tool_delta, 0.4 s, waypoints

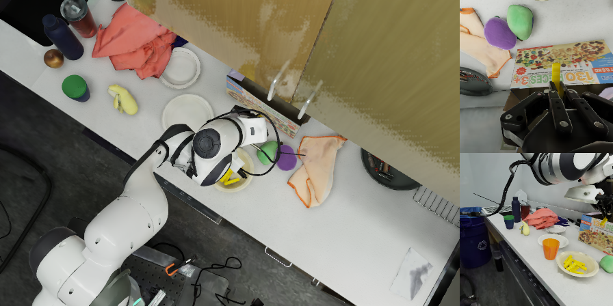R 85 1257 362, 41 82 41, -72 1 69, 11. Camera 1460, 0 98 20, 100 0 0

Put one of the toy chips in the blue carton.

R401520567501476503489
